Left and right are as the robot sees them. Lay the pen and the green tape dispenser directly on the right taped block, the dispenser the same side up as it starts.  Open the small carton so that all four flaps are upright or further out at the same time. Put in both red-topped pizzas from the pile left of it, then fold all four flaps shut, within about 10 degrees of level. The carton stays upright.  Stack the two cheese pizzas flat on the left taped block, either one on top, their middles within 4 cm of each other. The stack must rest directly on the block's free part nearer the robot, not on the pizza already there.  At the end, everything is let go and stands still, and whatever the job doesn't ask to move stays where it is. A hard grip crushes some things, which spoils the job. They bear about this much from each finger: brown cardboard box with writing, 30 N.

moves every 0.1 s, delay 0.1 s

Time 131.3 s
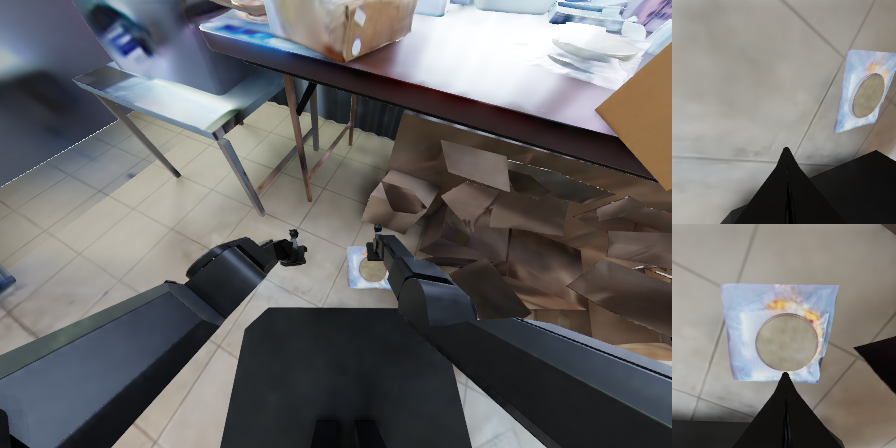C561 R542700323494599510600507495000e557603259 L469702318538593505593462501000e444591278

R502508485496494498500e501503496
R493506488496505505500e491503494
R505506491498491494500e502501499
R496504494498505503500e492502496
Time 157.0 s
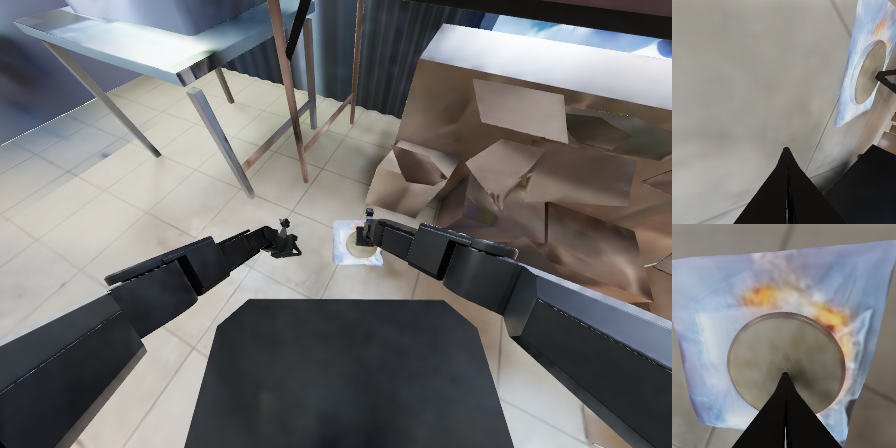C560 R527686335487598516599513499000e569586284 L465682321557582499582443499000e416585273

R496504499
R496505499
R496505499
R496505499
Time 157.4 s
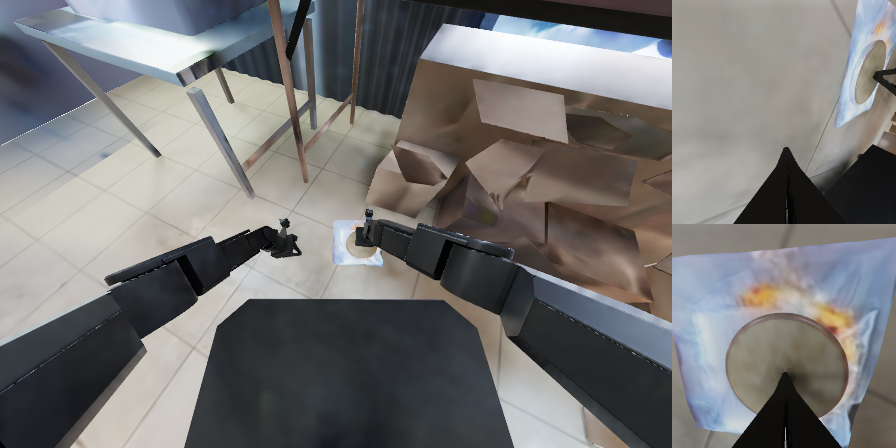C560 R527687335487598516599513500000e567586284 L465682321557582499582443499000e416585273

R496505499
R500500500
R500500500
R498499500
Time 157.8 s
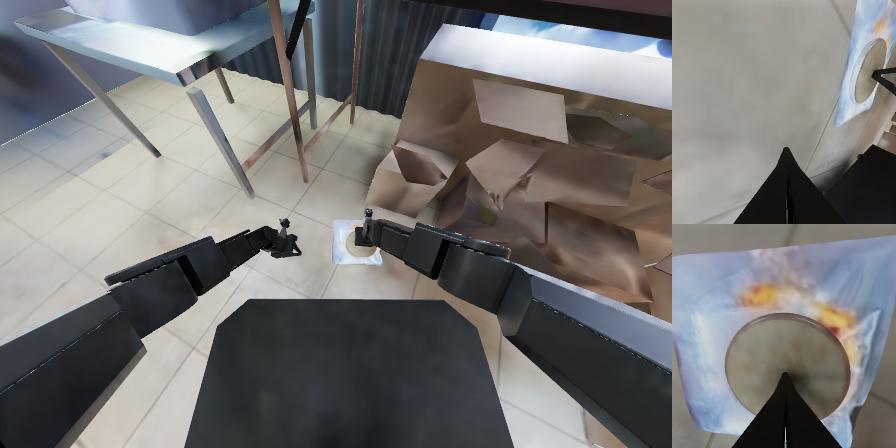C560 R526687335487598517599514500000e566586284 L465682321557582499582443499000e416585273

hold
R498501498
R498503498500499500500
R498502498
R499502499
R494502495
R489502491
R483502487
R477503484499497502500
R474503483499497502500
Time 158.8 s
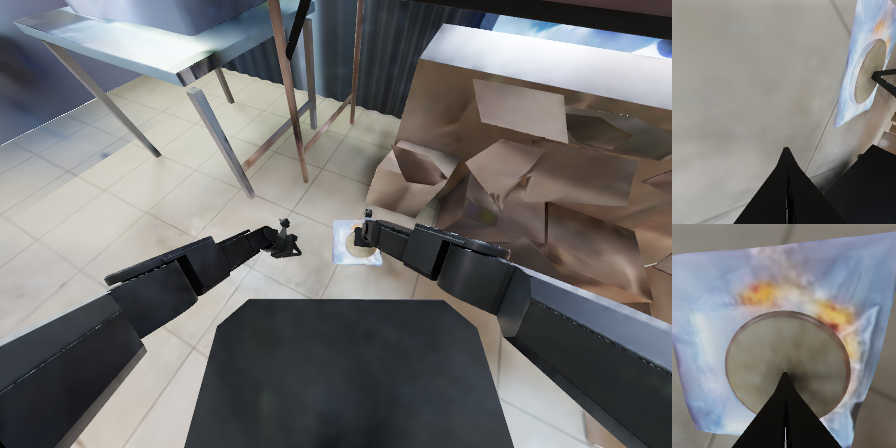C560 R525687334488598517599513498000e566587284 L465682321557582499582443499000e416585273

R474503483500497502500
R472503481499497502500
R474503481499497501500
R473502482500497501500
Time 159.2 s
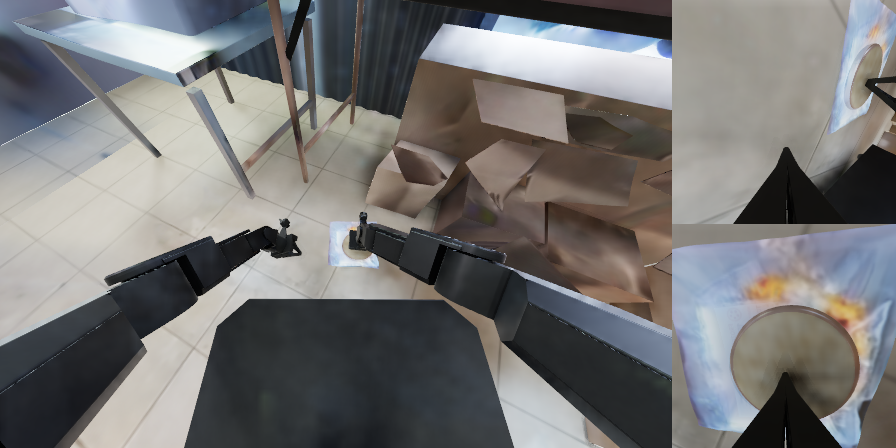C560 R519687330488598517599513497000e564588282 L465682321557582499582443499000e416585273

R473502481500497502500
R474503481500496502500
R476503482500497501500
R477502483499497501500
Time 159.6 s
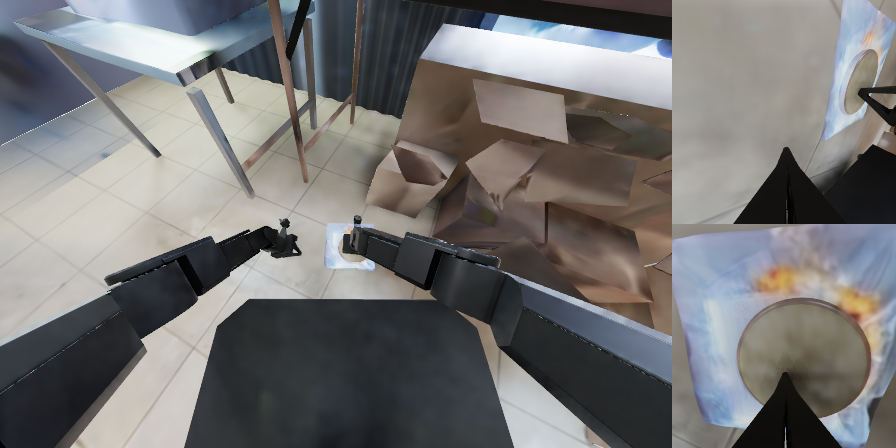C560 R514687327487598517599514497000e563590281 L465682321557582500582443499000e416585273

R477503483499496501500
R480502485500497501500
R484502488
R486503488500497501500
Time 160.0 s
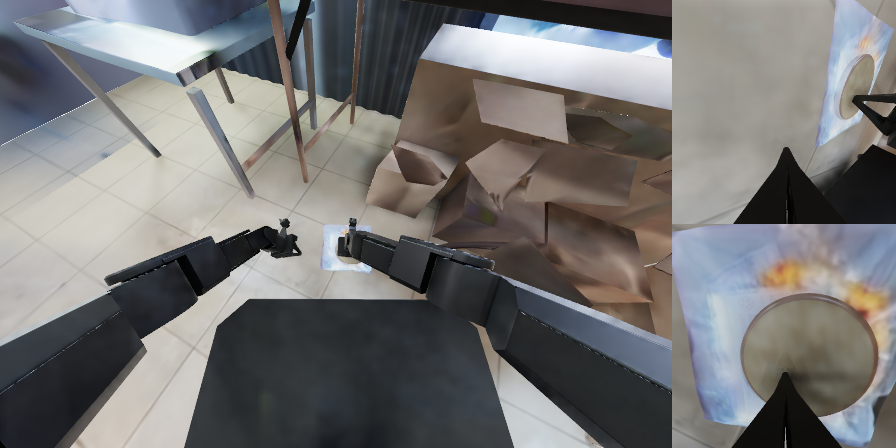C560 R510687324487598516599514498000e561591280 L465682321557582500582443499000e416585273

R486503488
R484502487
R482502486499497501500
R483503487499497501500
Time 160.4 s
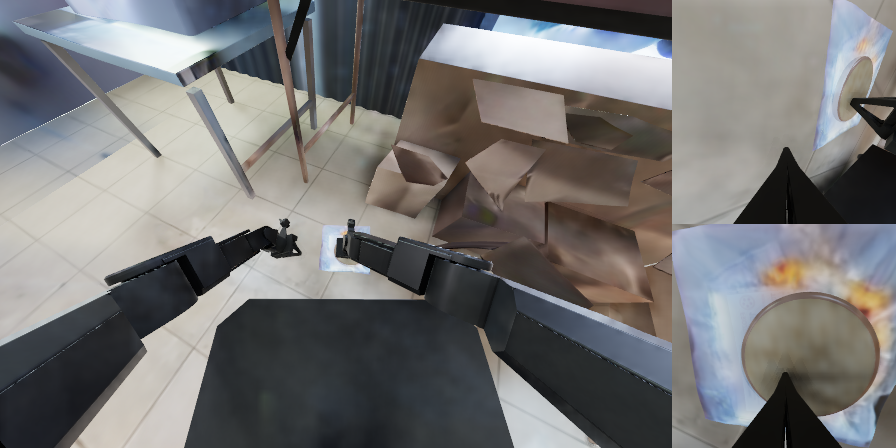C560 R508687323487598517599514498000e560591279 L465682321557582500582443499000e416585273

R487503489500497501500
R492502492
R494502493
R494502493
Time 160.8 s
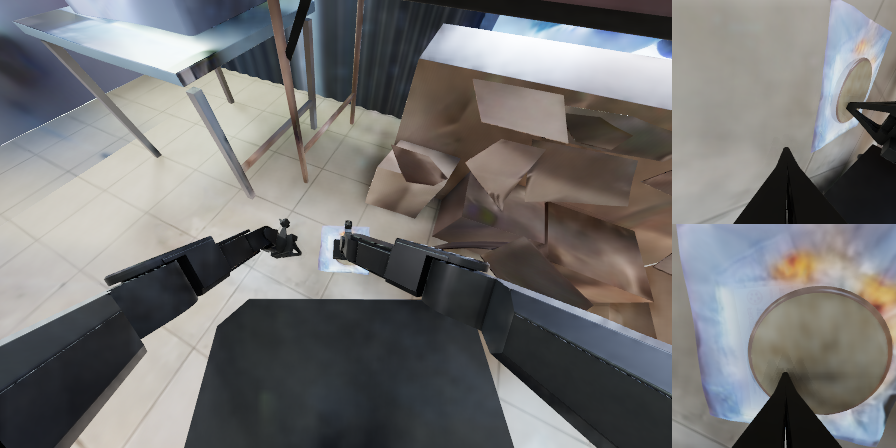C560 R506687322486598516599515498000e559592279 L465682321557582500582443499000e416585273

R495502493
R495502494
R497502496
R499502498
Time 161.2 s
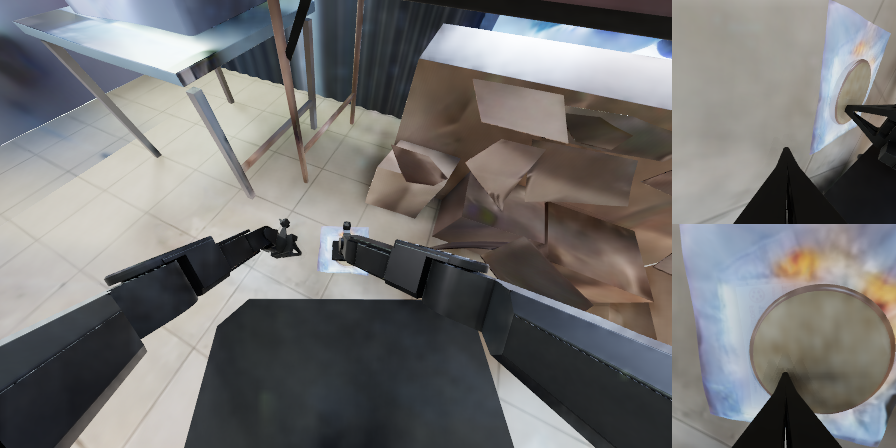C560 R505687321486598516599515500000e559592279 L465682321557582500582443499000e416585273

R499502498
R499502498
R499502498
R499502498
R499502498
R499502499
R499502499
R500502499
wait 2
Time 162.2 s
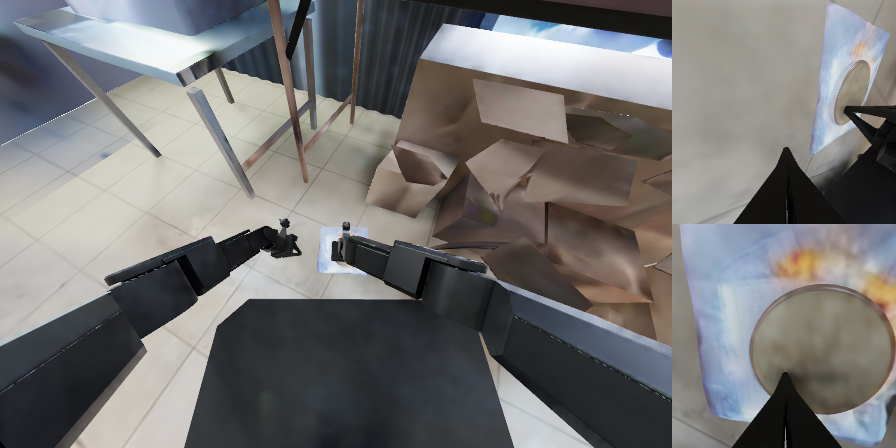C560 R504687320486598516599515500000e558592278 L465682321557582500582443499000e416585273

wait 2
R495501496
R490502493499500501500
R485502489499500503500
R484502488499500503500
R486502488498500503500
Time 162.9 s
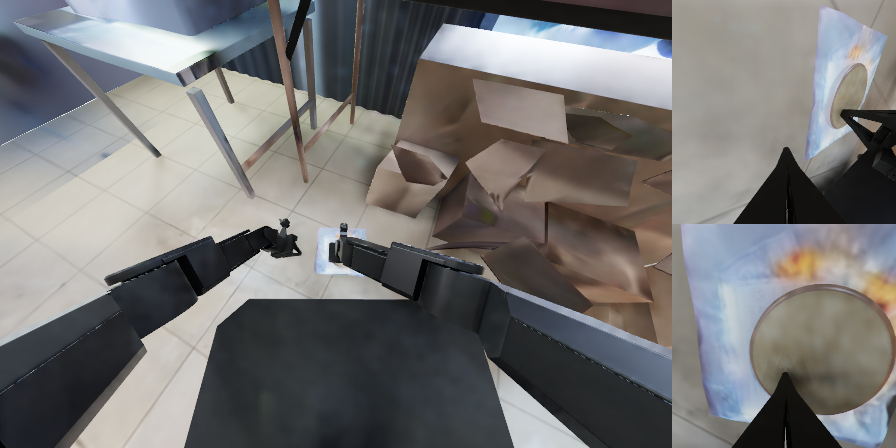C560 R501687318484597517599516500000e557593278 L465682321557582500582443499000e416585273

R487501489498500503500
R490501490
R495501493
R495501495
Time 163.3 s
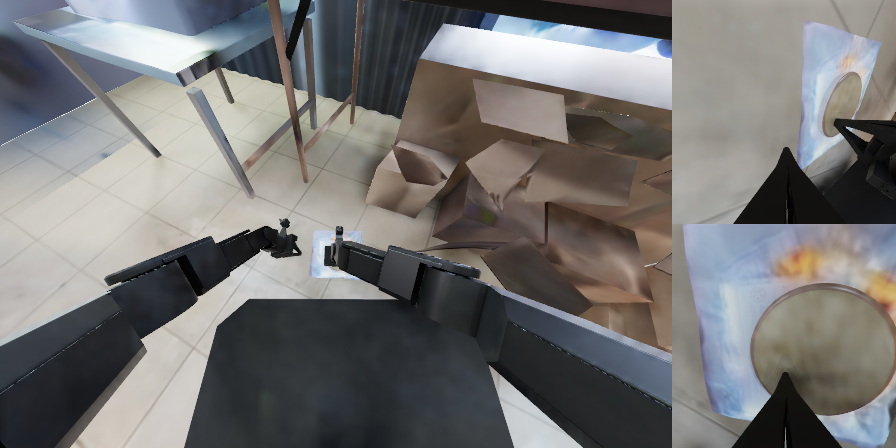C560 R497687315482597516598518501000e555594276 L465682321557582500582443499000e416585273

R495501496499502502500
R493501495
R492501494
R492501494
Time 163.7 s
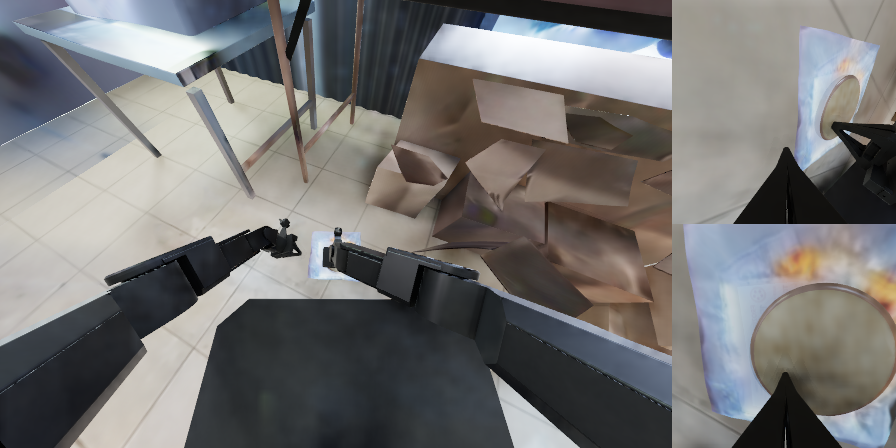C560 R495687314482597516598518501000e555594276 L465682321557582500582443499000e416585273

R496501496
R499501498
hold
R501502500
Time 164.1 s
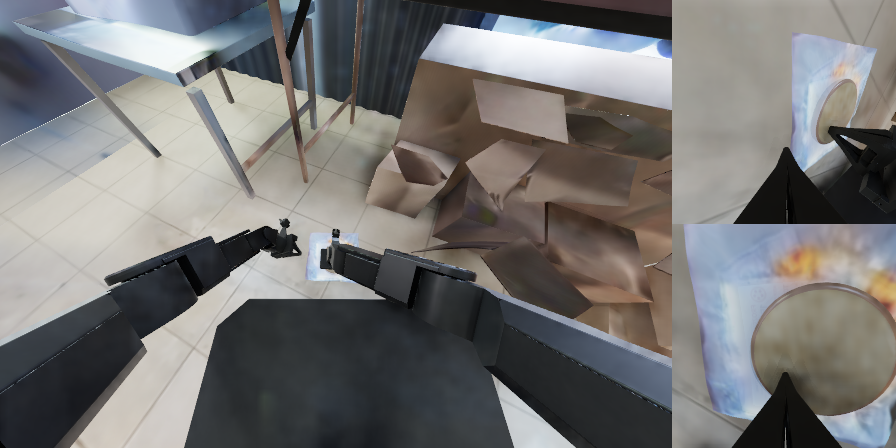C560 R494687313481597516598519501000e554594275 L465682321557582500582443499000e416585273

R500500500500500500500
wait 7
R501501502
R500500502
R501500502
hold
hold
hold
hold
hold
R508492504498500504500 L509501499
R515483507495500507500 L519502498
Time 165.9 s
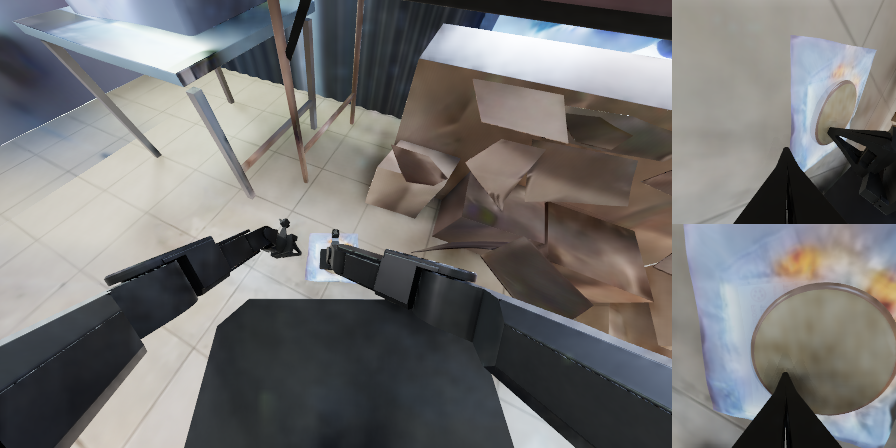C560 R493686311479597512598521501000e557594275 L465682321556583500583444500000e416585273

R531486514497500507500 L530501495
R537492519499500506500 L535501494
R537495518498500506500 L537502494500503497500
R535496517498500507500 L537504495500503497500
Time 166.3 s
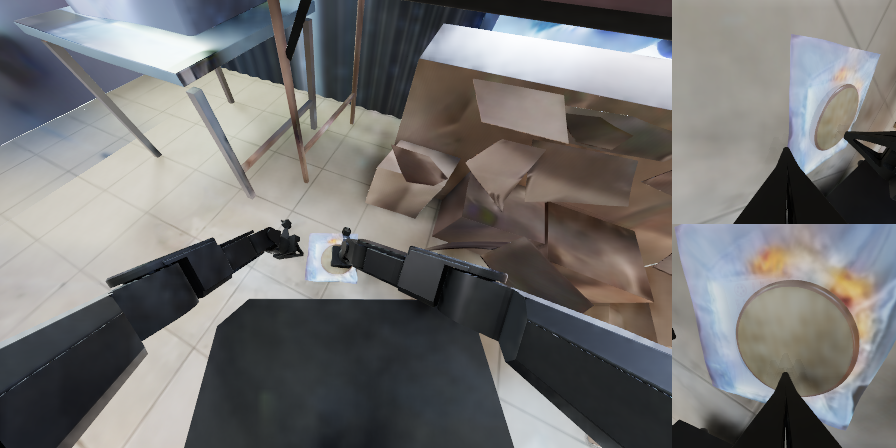C560 R504684312468595504595532501000e569593275 L470683320556583501583444502000e417586273

R534497517499500506500 L529506496500503498500
R534498516499501504500 L521506496
R528498515499501503500 L513507497
R524504514 L513506498
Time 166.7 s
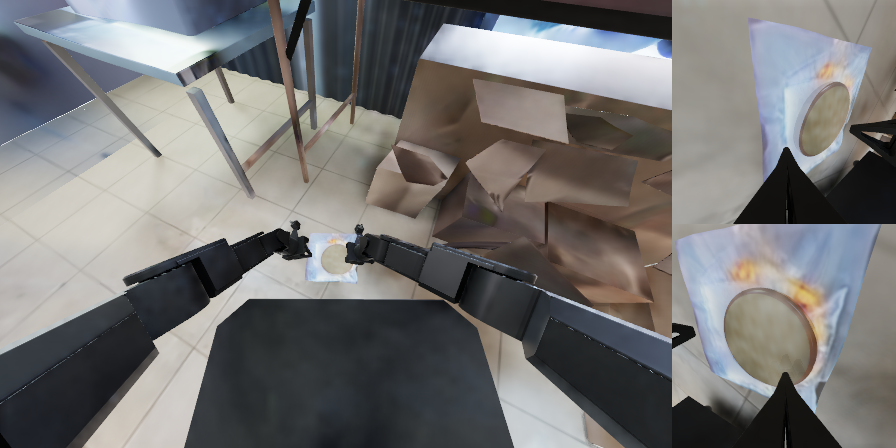C560 R512682314458591500591542502000e578591275 L475684320557582500582443501000e421588274

R522508514500502500500 L516506498
R519509512 L518505498
R518507512 L516504499
R512505511 L514504499
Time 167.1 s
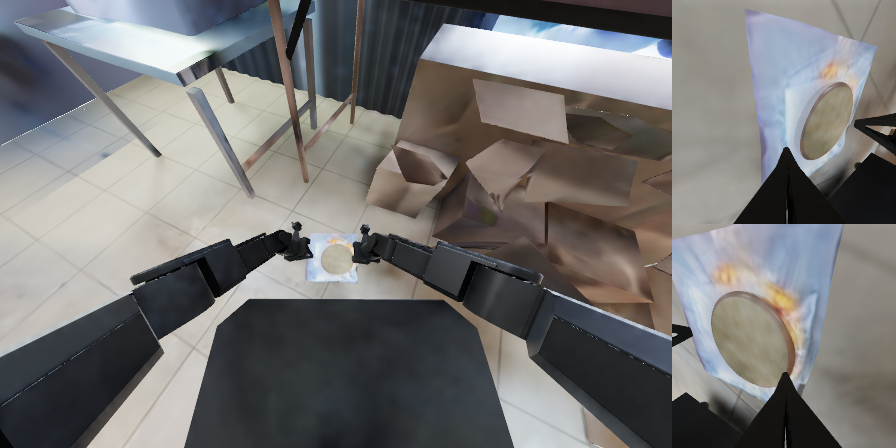C560 R517685315457590499590543501000e579591275 L477685319557582500582443501000e423588274

R508505511 L513504499
R508507510 L515504500
R505507510 L516504500
R501505509 L515503500
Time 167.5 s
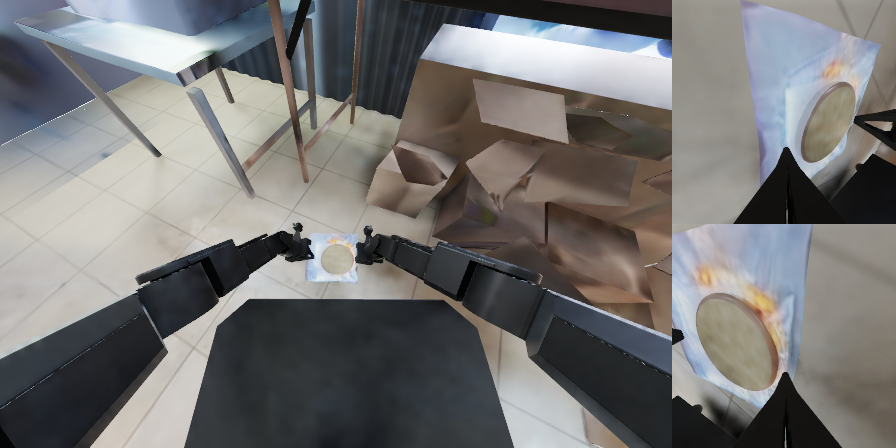C560 R519688315458591499591542501000e578591275 L478687319557582500582443501000e425589274

R501502510 L513501501
R502500510 L511500502
R502499510 L512500502
R501499510 L512499502
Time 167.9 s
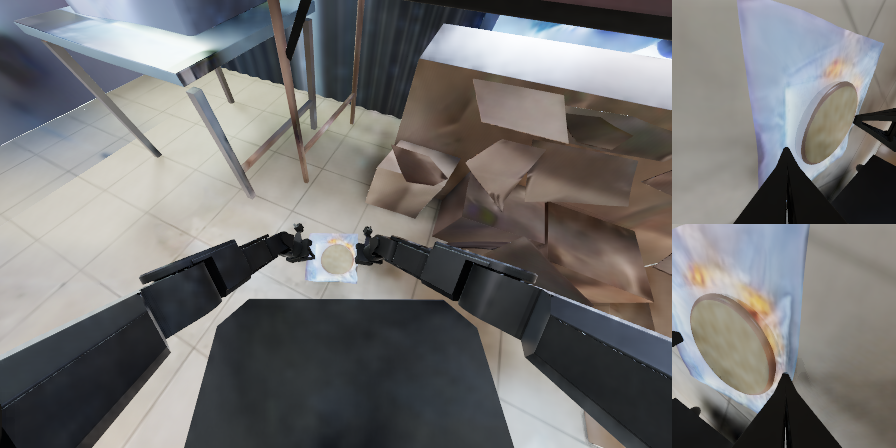C560 R519689315458591499591542500000e577591275 L478687319557582500582443501000e426589275

R501499509 L513499502
R501499507 L510499503
R501500503 L505500502
R501501502
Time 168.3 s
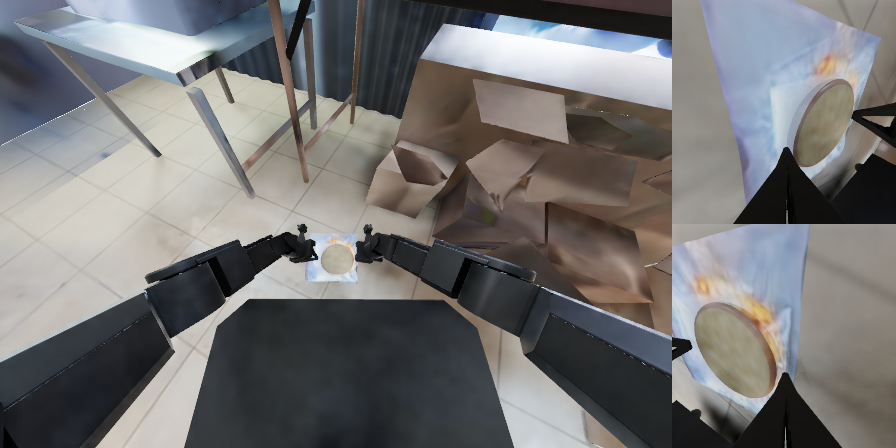C560 R519688317458591500591542500000e577591276 L481687318558582499582442500000e427590275

hold
hold
hold
hold
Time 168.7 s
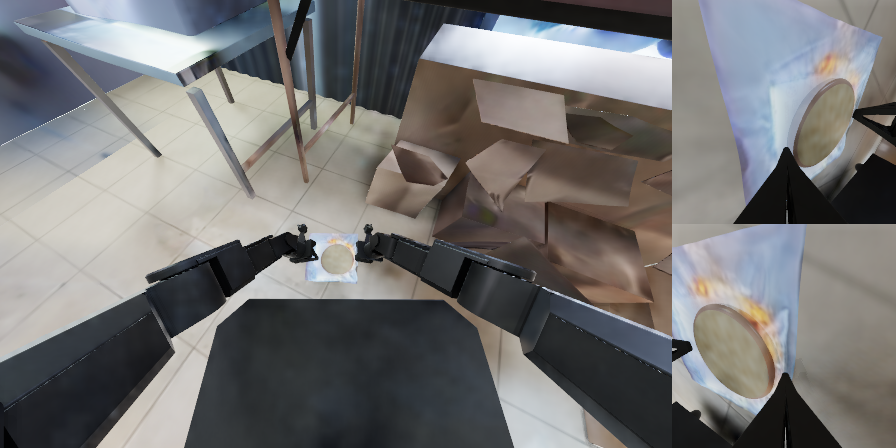C560 R519689317458591500591542500000e576591276 L481688318557582499582443500000e428590275

hold
R499501500 L500501501
R499502500 L500503501
R498502500 L500504502
R499503500 L502504502
R499503501 L503503503
R499503501 L502503504
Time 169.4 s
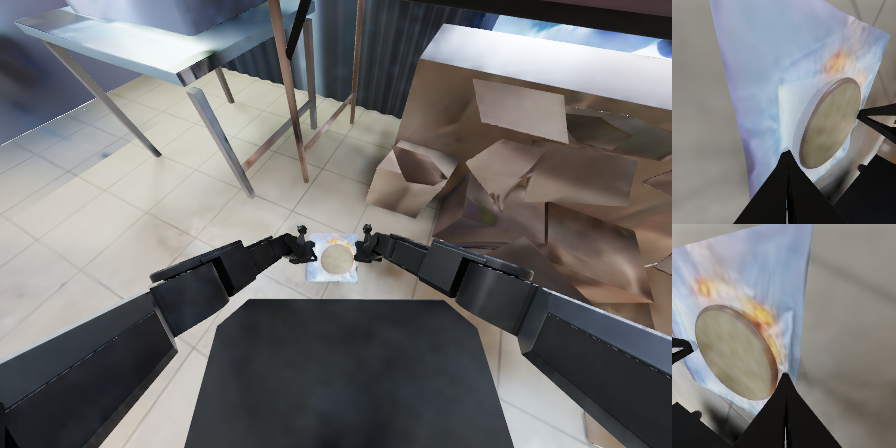C560 R518689317458591500591542500000e576591276 L481689318557582499582443500000e429590275

R500502501 L501503503
R500502500 L501503503
R500503500 L502503503
R499503500 L503503503
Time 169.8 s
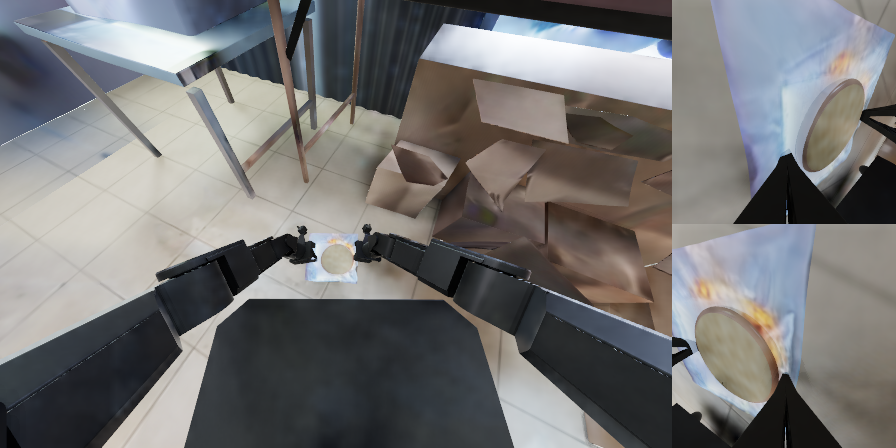C560 R518689318458591500591542500000e575591277 L481691318557582499582443500000e431590276

R499502500 L502502503
L501500503
L501500503
L502499503
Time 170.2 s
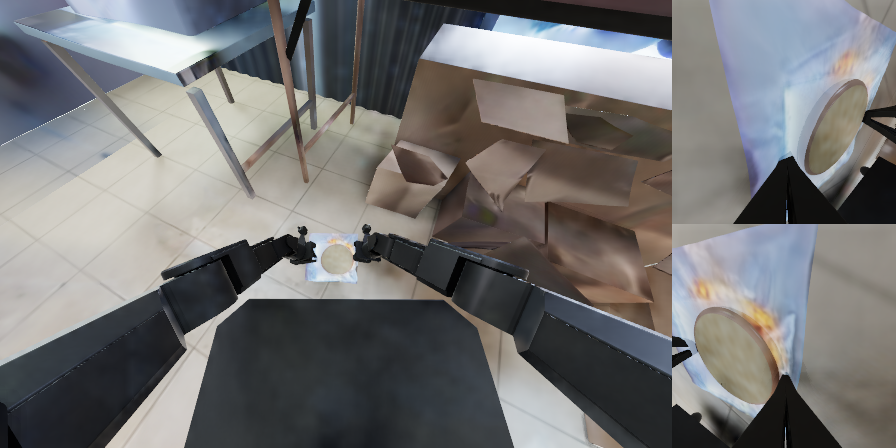C560 R518689318458591500591542500000e574591277 L481691318557582499582443500000e433590276

L502499503
L503499502
L502500502
L502500501
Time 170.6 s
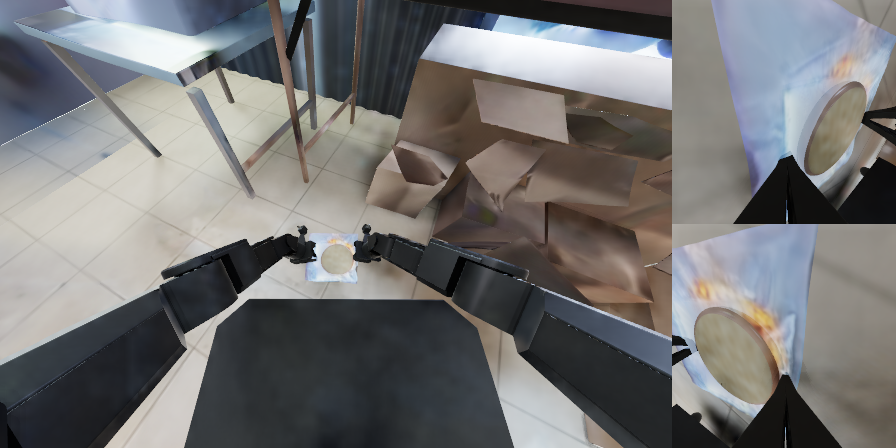C560 R518689318458591500591542500000e574591277 L481691318557582499582443500000e433590277

hold
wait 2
L499502500
L499504499
L499505500
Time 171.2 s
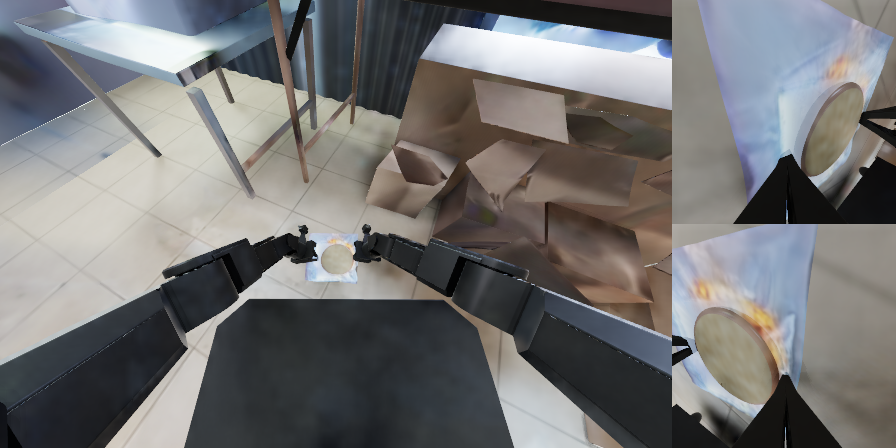C560 R518689318458591500591542500000e574591277 L481691319558582499582442500000e434590277

L500505500
L501504501
L500505501
L500500500
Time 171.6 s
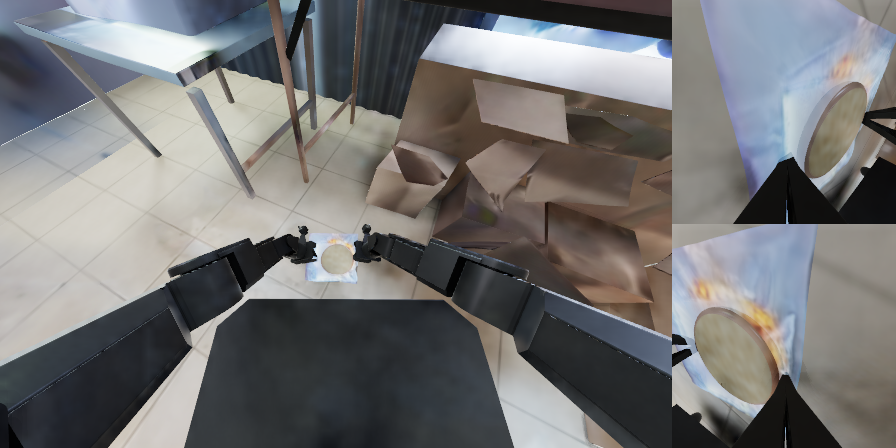C560 R518689318458591500591542500000e574591277 L481692319558581499581442499000e435590278

L500500500500500500500
L499499499
L496502496
L495503496
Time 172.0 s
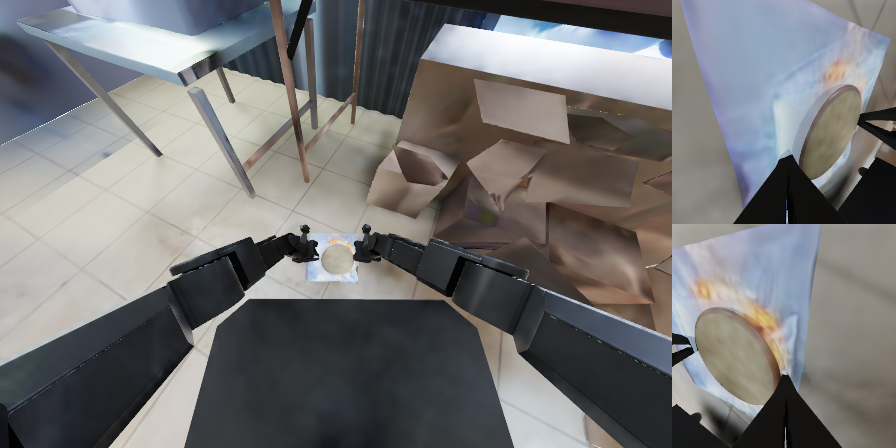C560 R518689318458591500591542500000e574591277 L483691319558581499581442498000e436590278

L495503496
L494504496
L495503496
R499501500 L495502495
R498501500 L496500495
R497501500 L500500492500499500500
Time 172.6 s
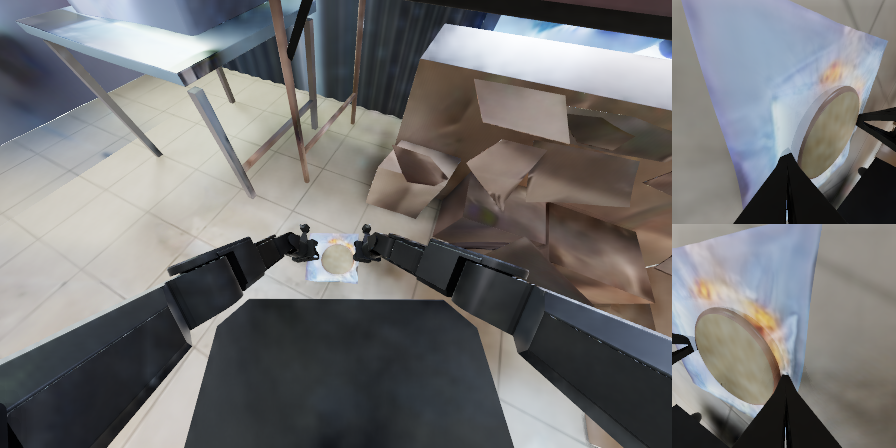C560 R518690318458591500591542500000e574591277 L482690320558581500581442498000e434590277

R496501501 L504501489
R495501501 L508502488
R495501501 L509503492
R495501500 L508503494
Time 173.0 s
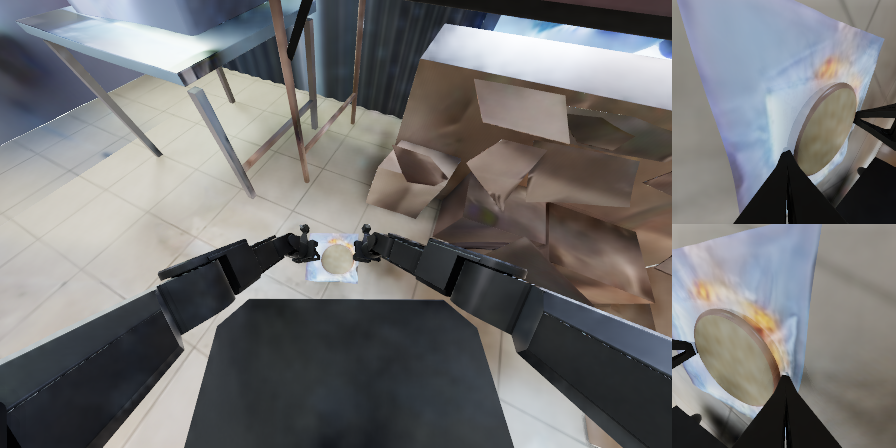C560 R518690318459591500591541500000e574591277 L483689319558582500582442499000e431590276

R494500500 L510503494
R494500500 L511503493
R494500500 L507504493
R495500500 L505504493
